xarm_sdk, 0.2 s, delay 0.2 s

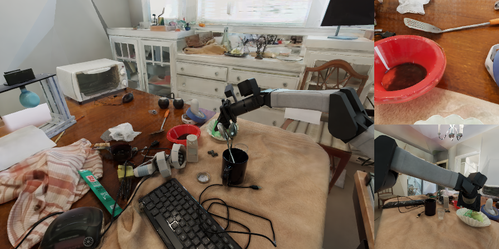R 649 -173 67, 82 30 -49, 31 -95 -6, 62. Camera 373 522 509, 46 -73 -51, -85 -53 0
arm.set_servo_cartesian([649.1, -172.7, 66.9, -173.2, -60.7, 12.1])
arm.set_gripper_position(712)

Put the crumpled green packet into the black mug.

arm.set_servo_cartesian([648.8, -172.5, 68.7, -173.6, -60.4, 12.1])
arm.set_gripper_position(647)
